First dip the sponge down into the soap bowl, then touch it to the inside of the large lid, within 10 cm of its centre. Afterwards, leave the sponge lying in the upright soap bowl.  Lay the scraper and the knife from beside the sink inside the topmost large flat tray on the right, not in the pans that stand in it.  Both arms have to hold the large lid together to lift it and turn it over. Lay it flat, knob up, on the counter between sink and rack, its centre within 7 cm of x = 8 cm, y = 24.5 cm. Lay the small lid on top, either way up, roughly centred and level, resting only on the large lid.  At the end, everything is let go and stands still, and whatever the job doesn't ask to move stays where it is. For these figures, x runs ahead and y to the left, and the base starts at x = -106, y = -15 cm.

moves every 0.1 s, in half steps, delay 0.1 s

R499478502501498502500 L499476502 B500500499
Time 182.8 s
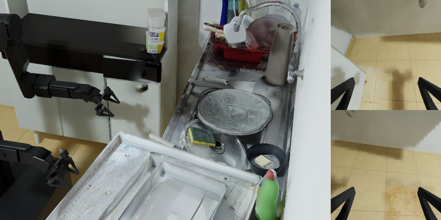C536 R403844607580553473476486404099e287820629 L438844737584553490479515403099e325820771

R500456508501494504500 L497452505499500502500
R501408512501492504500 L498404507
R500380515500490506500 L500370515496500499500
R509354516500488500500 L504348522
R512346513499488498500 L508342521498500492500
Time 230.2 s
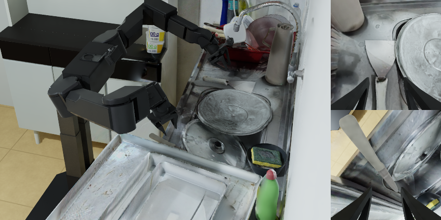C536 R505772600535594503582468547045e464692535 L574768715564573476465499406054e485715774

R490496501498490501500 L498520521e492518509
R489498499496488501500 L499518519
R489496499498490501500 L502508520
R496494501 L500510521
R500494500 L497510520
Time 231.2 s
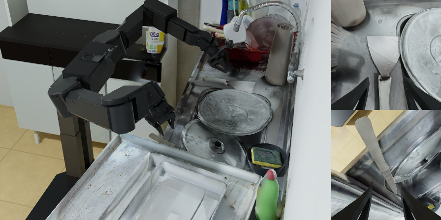C536 R503771600533594505578470555045e463692534 L574772718563574477466500406054e484717775

hold
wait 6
R501510502499494502500 L496508501
R503518503497488503500 L492514502
R507532504493478506500 L481532506
R507550508491470511500 L471548506
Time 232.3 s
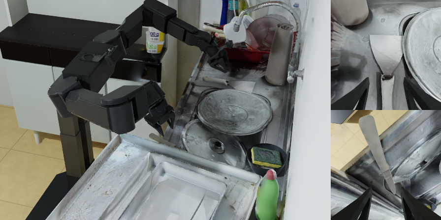C536 R502773599532595505571472565045e464694535 L574773720565573478468500405054e483718775

R512556511491470511500 L461560503
R512554513491470511500 L458566498502504506500
R514556513494480508500 L465558494501506504500
R516562512497488505500 L472552491499506504500
R509556508500494506500 L479540492
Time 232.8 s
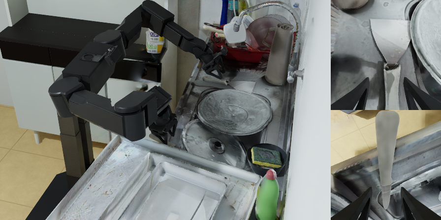C536 R505784600526596504556481581045e472701537 L569785723565573479468501405054e482720777

R506544507 L483528490
R508524506 L488516489
R506514507 L490510488
R504510505 L490508488
R504508505 L490508488
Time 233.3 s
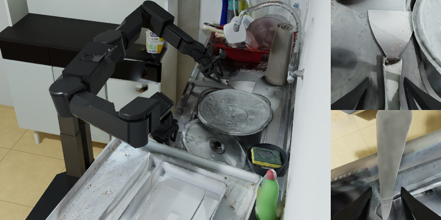C536 R505790601524597505555482582045e475707537 L568788723564573478468501405054e482721776

R504508505 L490508488
R504510505 L490508488
R501508504501500502460 L492504488498502501460
R501506502500500500460 L495502489500502500460
R502502501500500500469 L496504495501502502460
R500502500498500501477 L496504495501502502468
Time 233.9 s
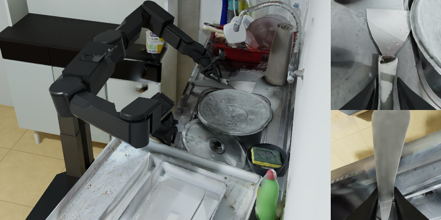C536 R506791601524597505555482582024e476708538 L567789722564573478467500406033e482721776

R502500499500500500477 L498502499500500500468
R498502499501500502477e499508496 L498502499500500500468
R499490498 L502502506
R498478501 L504500513
R499450498503500497490 L511492530
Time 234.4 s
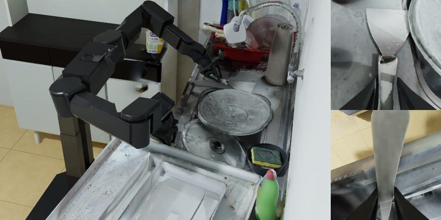C536 R505790602523597505555483582024e475708537 L566789721564573476465500406033e482721777

R505424496506500492490 L518484547
R508414498518498484490 L520456546501494498490
R504422499525496480490 L519432538501492496490
R496430495529496477490 L521406508499498488490
R494432500529494479490e428532440 L524386481495504483490
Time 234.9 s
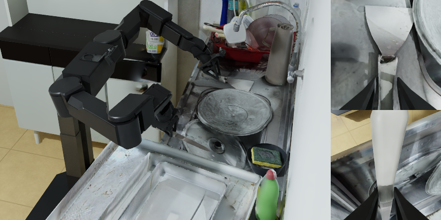C536 R508773602533592520551464578024e465705530 L566784726559577477464499407033e478720778

R490448501523494485490 L517402472495506483490
R492466500518496489490 L511424474496506485490
R492484500508496493490 L507454488497502490490
R493494498 L511464495497500490490
R494500500 L510468497498500492490
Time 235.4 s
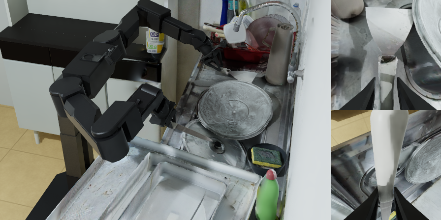C536 R508765602540585533546450574024e456709522 L567773722561575474461499408033e476719779

R494500502 L510470499498500492490
R494500500 L512468499497498490490
R494500500 L512468499497498490490
R496500499 L508476500498500492490
L504488501
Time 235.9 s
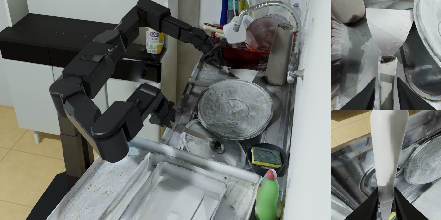C536 R507765602540585533545450574024e455709522 L567771721563573473461500408033e476719779

L503496503
L503496503
L501498504
hold
hold
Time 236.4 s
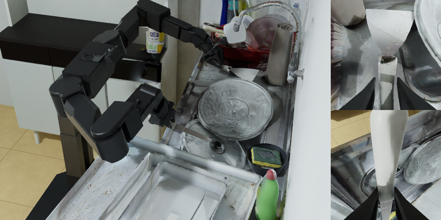C536 R507765602540585533545450574024e455709522 L568770721564572473461500408033e476719779

hold
hold
R502498477498498501490 L502506499
R504496455497494503490 L500514500
R506492436499496502490 L500522500
R509490429499496502490 L497534503
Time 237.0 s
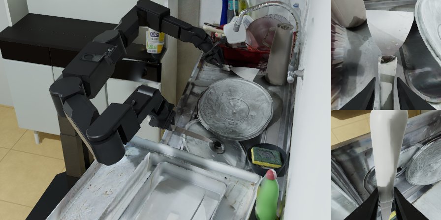C536 R507765595537587534541452578024e450711519 L568769721566570472461500408033e476719779

R506490426499496504490 L495542504502500506490
R506494450 L495536504502500508490
R508494448499498502490 L497536505502500506490
R509492437497492503490 L497538503
R512486418497498503490 L498544507502500506490
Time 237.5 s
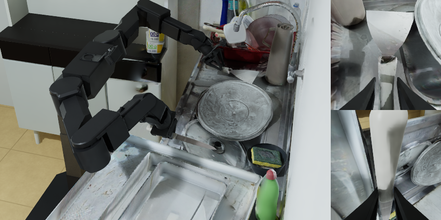C536 R507764583531588536536454581024e441712515 L568772721566570472461500408033e476720779

R512490440 L498536507504500507490
R518506453489502505490 L499540511504498507490
R524518454477498509490 L501546510
R533532463470500513490 L501554512502498506490
R538540479467500514490 L501556512502498506490
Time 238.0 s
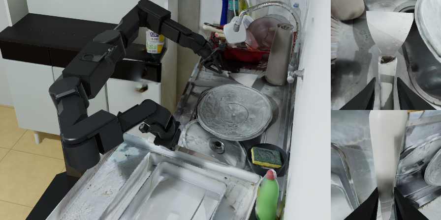C536 R509767568526593526537466587024e438709515 L568778722566570472461500408033e477720779

R536546488465500514490 L499558511504498507490
R535544486465500514490 L498562509504500507490
R528542490476500509490 L499552504504500507490
R521542492487502504490 L500546506504500507490
R510528491494504502490 L499532504504500505490
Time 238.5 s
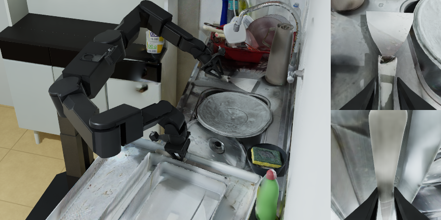C536 R516779566516599501538493592024e454705523 L568785724566569472461499408033e479721778

R505518496 L498528507504500507490
R508502500 L499524504504500505490
R508500500 L500522506504500505490
R508502498498500501514 L501524516504500505490
R508500498498500501511 L501524527504500505490
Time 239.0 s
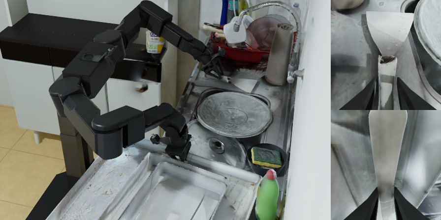C536 R516781565515599500539494592024e456706524 L568787724566570471461500408033e479721778

R506492498498500501509 L502518537504498505490
R502484499 L503514545501496504490
R502456499 L503510547
R504428501 L502510549503494503490
R508418500 L500510542503496503490
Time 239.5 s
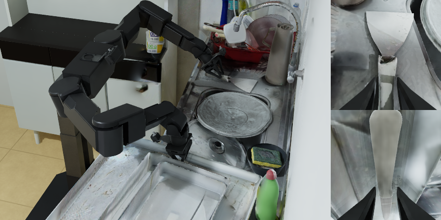C536 R516777565513599500539495592033e456703524 L569788729565571471459500409033e478721779

R512424499505498496500 L501508533
R515428496511496501500e476466505 L501508531
R520424490511496501500 L500508529
R521446488507500496500 L500506523
R523444487510500497500 L499506519
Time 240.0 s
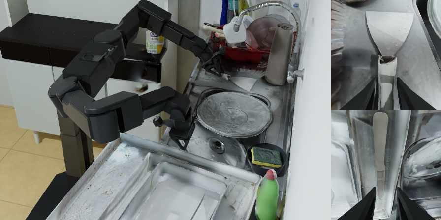C536 R519760566512599507534490593033e451693526 L569788733564571471460500409033e476721779

R524438489515494502500 L498506515
R534420482516496498500 L498506513
R529442483512500497500 L498506513
R526448488510500499500 L498506513
R522444496513494501500 L499504511
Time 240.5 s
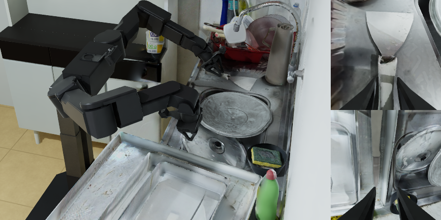C536 R523747564508598520530478593033e449689528 L569788734564571472460500408033e476721779

R527438492512496497500e498466521 L500504506
R523444491512498497500e496464522 L499504502
R518454489506500500500 L499504502
R511478495 L499504502
R510482497504500499500
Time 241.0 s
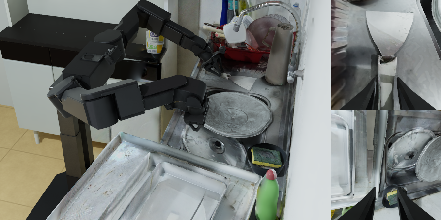C536 R528737563508596528526471592033e449684531 L569788735564571473461500408033e476721779

R504480501504498501500
R506478500506498500500e500482515
R507478502506498498500e500480515
R507476494502500499500
R506478498
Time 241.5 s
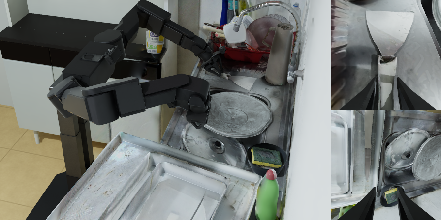C536 R529734563506595532525468591033e450682532 L569789735564571473461500408033e476721779

R508480498504498499500
R504484501
R502488499
R499492504
R499492504
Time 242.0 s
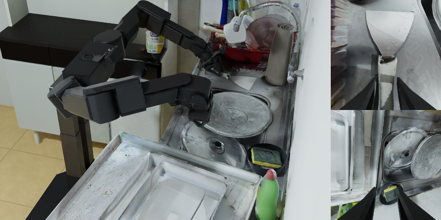C536 R530732562506594533524466591033e450682533 L569789735564571473461500408033e476721779

R499492502
R501494502
hold
hold
hold
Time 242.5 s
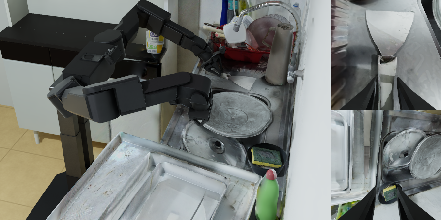C536 R530731562506594534524466591033e450682533 L569789735564571473461500408033e475721780

hold
L500480500
L500462500
L502424491497500497490
L503392474495504491490
L498374442491510484490
L486384423491514484490
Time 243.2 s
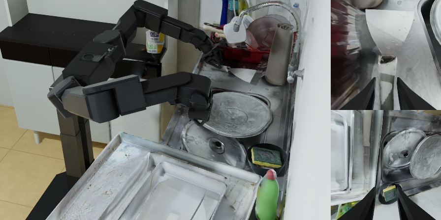C536 R530731562506594534524466591033e450682533 L569777737564573475463500407033e471721781

L476426409493516490490
L472458404495514491490
L467478399496516495490
L465480392494520495490
L467482387494520495490
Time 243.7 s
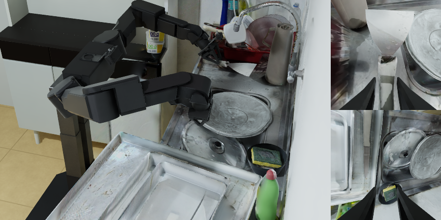C536 R530731562506594534524466591033e450682533 L564766722567567469458500409033e470721782

L465484387497518497490
L471490413498516499490
L469492413497518497490
L469492413497514497490
L459496393498518501490e548504480
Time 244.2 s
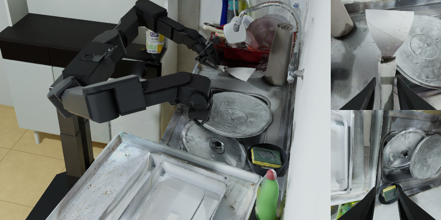C536 R530731562506594534524466591033e450682533 L560763707569564466455501411033e476719779

L464498411498520501490e539506483
L466498416496518499490
L470488417497512497490
L459490393497520497490
L459492410498520499490
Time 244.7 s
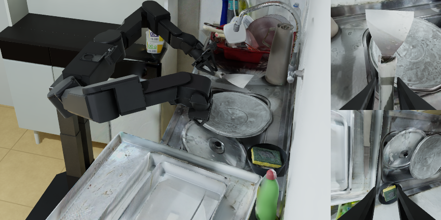C536 R530731563506594534524466591033e450682533 L555763691567563460448501414033e484719775

L461496424498516501490
L463496421498514499490
L454494397498520499490
L457498417498518501490
L461496422498516499490e548514465
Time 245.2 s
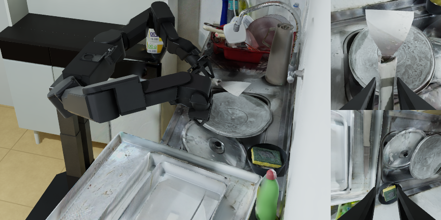C536 R530731563506594534524466591033e450682533 L551762678565562456444501417033e495718768

L461496422496514499490e554516457
L452496397495520497490
L458490420497518497490
L458494425498518499490
L459496424498514499490
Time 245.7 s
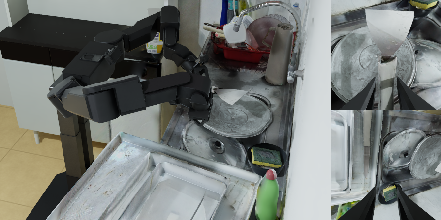C536 R530731562506594534524466591033e450682533 L546762664564560452440501420033e506719758

L451496402496518499490
L453496422496518501490
L450498433499520502490
L448494436501520502490
L438494414501528502490e543510431
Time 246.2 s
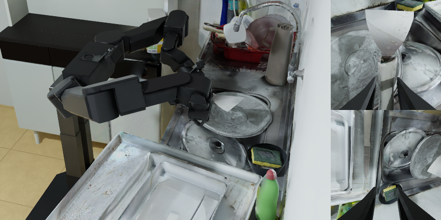C536 R530731562506594534524466591033e450682533 L541762651562559448435501424033e516720746

L448492434501524502490e531510449
L451492445500522500490
L442492442502526501490
L428488425502532501490
L442486442502526499490
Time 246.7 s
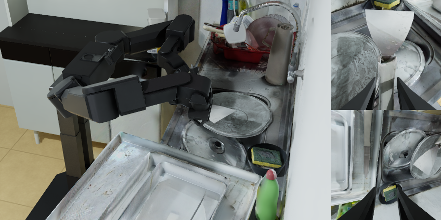C536 R530731562506594534524466591033e450682533 L532762637551562441424502435033e522720736

L447484447502524499490
L442486442502526501490
L429486427502532501490
L450486448502524501490
L455486453502520501490e514500456
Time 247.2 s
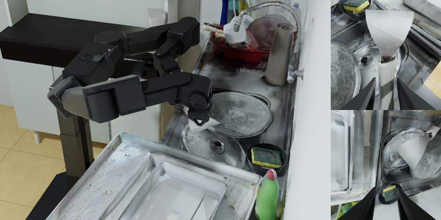C536 R530731562506594534524466591033e450682533 L518761624537565434411503454033e527717722

L455484444502522501490e515502446
L441484426500530500490
L456492448501520502490
L461492453501518502490
L452488443503522503490
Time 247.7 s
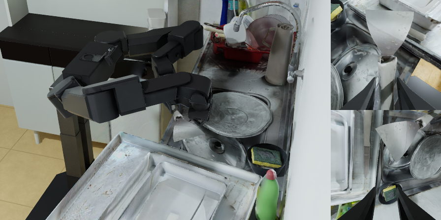C536 R530731562506594534524466591033e450682533 L510759614526568431405504468033e530716711

L438488430505528503490
L454484449500520500490
L462486455501516502490
L452488447503522503490
L440484430505528503490
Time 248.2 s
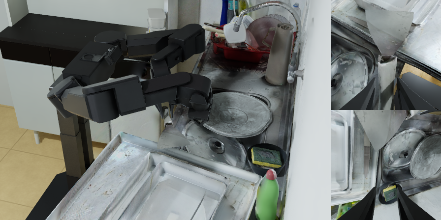C536 R530731562506594534524466591033e450682533 L500759602512571431401502485033e531716700

L455484451502520501490e500502444
L461484453500516500490e500508448
L453488445499522502490
L438492430502526506490
L455492451501518504490
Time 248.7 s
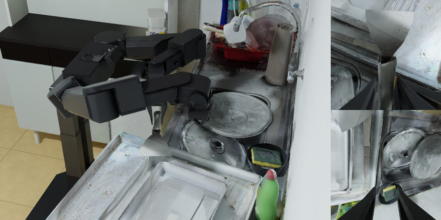C536 R530731563506594534524466591033e450682533 L490757590499573432400502504033e530716688

L456496454500516506490
L446502451498520509490
L432504438497524511490
L445502455498516509490
L453500459498514509490e492530452
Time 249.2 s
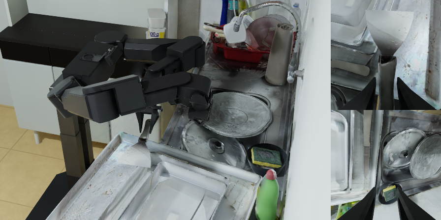C536 R530731562506594534524466591033e450682533 L481758580487573433402499517033e529718677

L450498456496518509490e492534452
L444502452495518510490
L453498459496514507490
L464496469495510506490
L468496474497510505490
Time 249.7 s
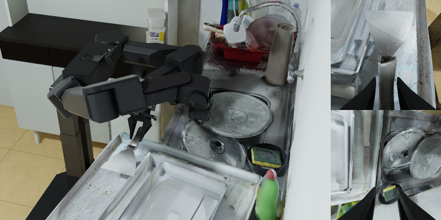C536 R530731562506594534524466591033e450682533 L473760572476572434404494528033e527723668

L467496478497510505490
L469496480497508505490
L470496482497508505490
L470496484497508505490
L470496484497508505490
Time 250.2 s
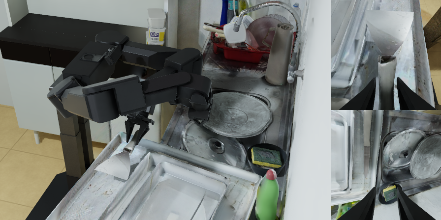C536 R530731562506594534524466591033e450682533 L470760568472571435406492533033e526724664

L470496484497508505490
L473494487499506502490
L477494492
L480494495
L482494497
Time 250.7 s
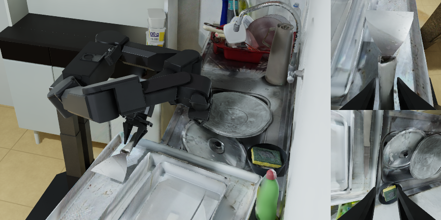C536 R530731562506594534524466591033e450682533 L468760566469570435407491535033e526725662

L482494497
L485494498
L489496499
L494498500
L496498501
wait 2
